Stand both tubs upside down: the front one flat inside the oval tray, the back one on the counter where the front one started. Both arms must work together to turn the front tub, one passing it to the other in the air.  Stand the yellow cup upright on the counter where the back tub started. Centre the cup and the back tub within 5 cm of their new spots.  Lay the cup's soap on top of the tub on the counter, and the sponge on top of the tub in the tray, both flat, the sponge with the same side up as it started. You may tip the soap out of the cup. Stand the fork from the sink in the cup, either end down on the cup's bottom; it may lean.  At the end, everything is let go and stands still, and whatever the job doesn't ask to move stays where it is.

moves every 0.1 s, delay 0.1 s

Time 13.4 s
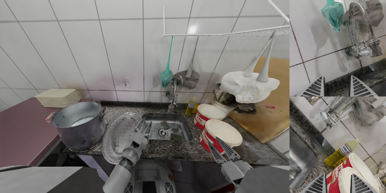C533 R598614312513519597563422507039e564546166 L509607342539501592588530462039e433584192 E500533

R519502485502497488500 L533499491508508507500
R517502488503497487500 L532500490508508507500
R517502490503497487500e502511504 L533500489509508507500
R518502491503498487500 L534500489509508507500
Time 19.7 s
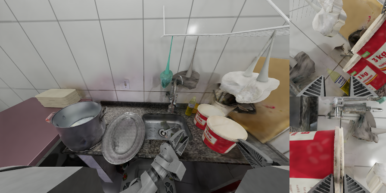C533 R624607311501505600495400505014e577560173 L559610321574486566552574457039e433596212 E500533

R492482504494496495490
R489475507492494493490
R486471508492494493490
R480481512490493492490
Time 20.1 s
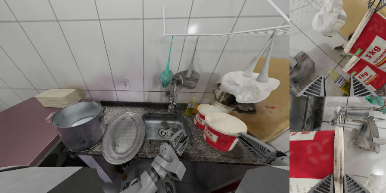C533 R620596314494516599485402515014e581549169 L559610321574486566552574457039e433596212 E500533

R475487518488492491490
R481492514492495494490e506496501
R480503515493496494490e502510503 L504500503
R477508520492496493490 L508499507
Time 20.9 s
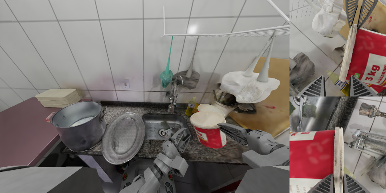C533 R601597326487545588460416537014e590544170 L564609324574485566553574457039e437598215 E500533

R479492510495497494490 L507501509
R483491507495497494490 L507502508
R483491506495496494490 L506501507
R486494504495497495490e513505508 L504501506
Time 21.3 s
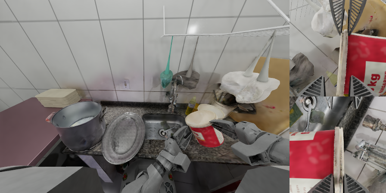C533 R595595328487552585453422541014e595546172 L566608327574485566553574457039e439600217 E500533

R488496503496498496490e509510507 L504502505
R492495504 L502502503
R497496503 L503502504
R501497502 L504502505
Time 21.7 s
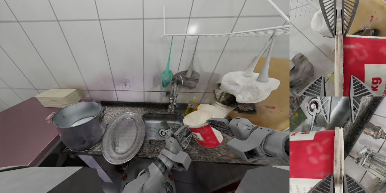C533 R591594329487556582448426543014e598547175 L568608328574485566553574457039e441600218 E500533

R501498502 L504501505
R501499501e497506501 L502502503e498501506
R501499501e497507501 L502502503
L501502506
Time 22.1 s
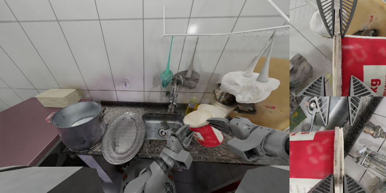C533 R591593329488556582448426543014e598548175 L570608329574485566552574458039e441601220 E500533

L502501506
L502501505
L500501503
L499502502
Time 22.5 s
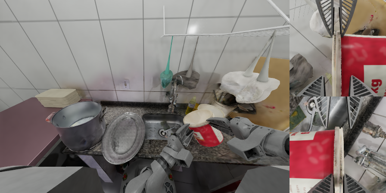C533 R591593329488556582448426543014e598548175 L571608330574485566552574458039e442601221 E500533

L499502502
L499502502
L499502502
hold
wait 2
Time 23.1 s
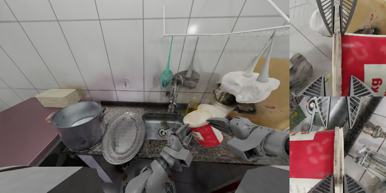C533 R591593329488556582448426543014e598549175 L570608330574486566552574457039e442601221 E500533

hold
L502500502
L503499503
Re499501500 L502499502e498501506
L503499502
L501499503
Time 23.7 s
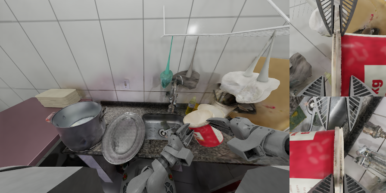C533 R591593329488556582448426543014e598549175 L572608331574486566552574457039e442602223 E500533

L501499503
L502499502
L503499502
L503499502
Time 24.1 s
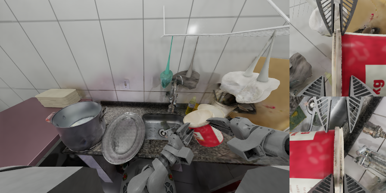C533 R591594329488556582448426543014e598549175 L572608332574486566552574457039e443602224 E500533

L502499502
L500500500
L500500500
R498500500
R498499500
R498499500 L500499500500500500461
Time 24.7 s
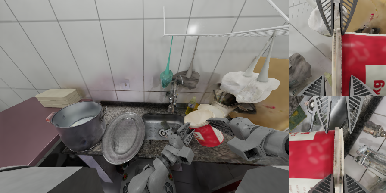C533 R592594329488556582448426543014e598549175 L573608332574486566552574457039e443602224 E500533

L500499500500500500461
L500498500500500500481
L500499499500500500487
L500499499500500500487
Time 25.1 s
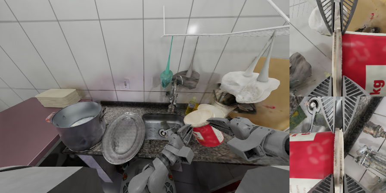C533 R591594329488556582448426543014e598549175 L573608333573486566552573457014e443602224 E500533

L501499499500500500487
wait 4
R499500501500500500514
R500500501500500500507
R500500500500500500506
hold
hold
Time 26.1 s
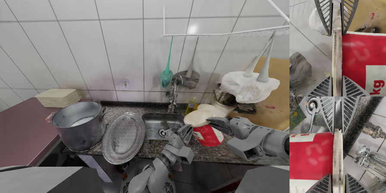C533 R591593329488556582448426543020e598549175 L573608333574486566552574457014e443602224 E500533

hold
R501500500500500500521
R501500500500500500521
R501501500500500500513
hold
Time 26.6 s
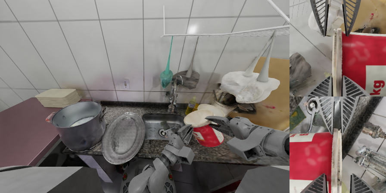C533 R591593329488556582448426543039e598549175 L573608332574486566552574457014e443602224 E500533

hold
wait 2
R501493490
R503486480
R503486476 L485503496497500495490
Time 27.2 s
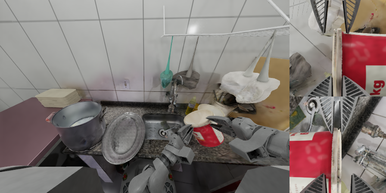C533 R592591327487555582448426542040e595548174 L573608332574486566552574457014e443602223 E500533

R503489478e473493487 L471505492493499490490
R502490481e476500492 L469509489491499491490
R501493490 L470510487491499491490
R500497497 L467508488491499489490
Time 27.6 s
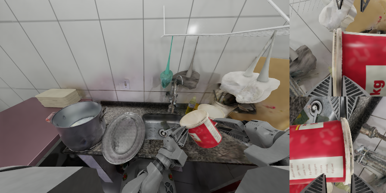C533 R593587319488556582448426543040e587544169 L561609330570483569562561451014e437600219 E500533

R499498501 L469508488492500490490
R503501503502501501500e496515504 L469509488492500490490
R507505506503501502500e494522505 L467509488491499489490
R510507505503502502500 L470509489491499491490
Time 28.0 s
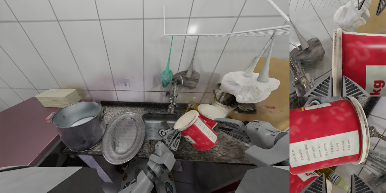C533 R594588320487554583450424542040e585548169 L548611326566480572572544446014e431597215 E500533

R510507506504502503500 L469507490491499490490
R510508506504502503500 L466505490491499488490
R510506505503502503500 L473505491493499491490
R510506506503502503500 L472504493492499490490
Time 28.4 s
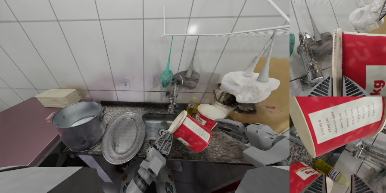C533 R597590322487550586454420539040e583554171 L536613322562479575578528443014e425593211 E500533

R512509506503502503500 L466502495490498487490
R509507505503501502500 L475502494493499491490
R509507506503502502500 L475500495493499490490
R511509507504502503500 L467498498491498487490
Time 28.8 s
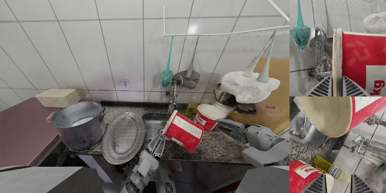C533 R600593324487545588457417537040e582559173 L524613321556478580582508444014e421590209 E500533

R510506505503502503500 L478499497494499491490
R511507505503502503500 L479496497494499490490
R512509507503502503500 L471494500491498486490
R515511508504503504500 L467491502490497484490
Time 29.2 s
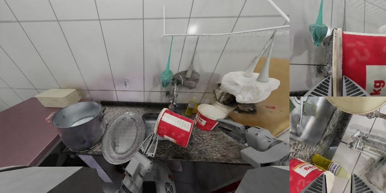C533 R605596327488541591462414534040e581564176 L513611321549478584584487447014e417587209 E500533

R514511509504503504500 L468489502491497484490
R515511508504503504500 L469487504491497484490
R515510508504503503500 L470486505491497484490e488488495
R515510509504503503500 L472487505491497483490e490488494
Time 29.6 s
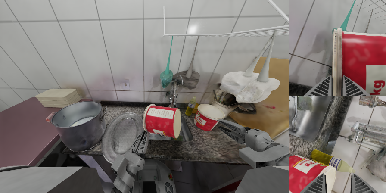C533 R611600330490535593468410530040e580570179 L499606324539479589580461455014e411583208 E500533

R515510509505503504500 L472489504491496483490
R515511509505503504500 L474492504491496484490
R515511508504503504500 L474494504490496484490
R515511509504503504500 L475497503490496484490
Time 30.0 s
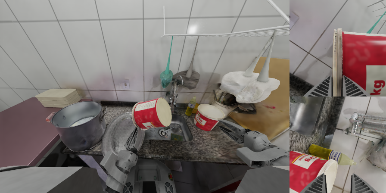C533 R617603333492528596474407525040e579575183 L487604326528483594570437468014e407579207 E500533

R514511509504503504500 L477499501490496484490
R514511509504503504500 L477503501490496485490
R514511509504503503500 L478506501490495485490
R514511509504504503500 L480510500490495485490
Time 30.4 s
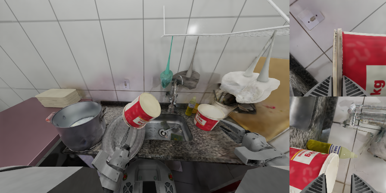C533 R621607336494523597480404521040e579580187 L478605327520491598558421481014e404576207 E500533

R514510509504504504500 L481513499490495485490
R514510508504504504500 L483516498489495485490
R513511508504503503500 L484519498489495485490
R512510508504503503500 L485521497489495485490
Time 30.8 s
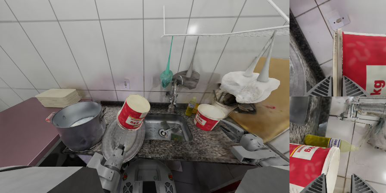C533 R626610340498517599486402516040e578584192 L470612327511503599540408499014e402573207 E500533

R512510508504503503500 L486523496489495486490e496491494
R511511508504503504500 L486524496489495486490e496490493
R511511508505504504500 L488526496488495485490
R510511508505504503500 L488527496488496486490
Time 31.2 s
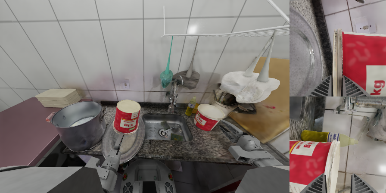C533 R630614343501509600492401510040e577588197 L463624325504520598516403519014e400570206 E500533

R510510508504503503500e500507510 L488527497490496487490
R507507505502502502500e503503506 L494517497494498492490
R506506504502502502500 L497515498498500496490
R506506505502502502500 L496517500499500498490
